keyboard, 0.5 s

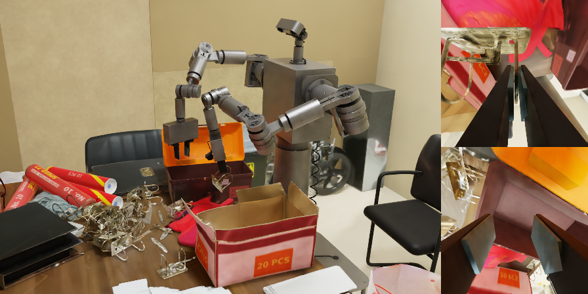R -167 727 1901, 1 100 -1, 77 0 64, 42. L 10 701 1676, 21 98 3, -7 -1 100, 4. Camera 934, 0 34 94, 100 0 0

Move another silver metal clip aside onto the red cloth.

R> x2 L> d9 f9 w1 q1 l2 x4
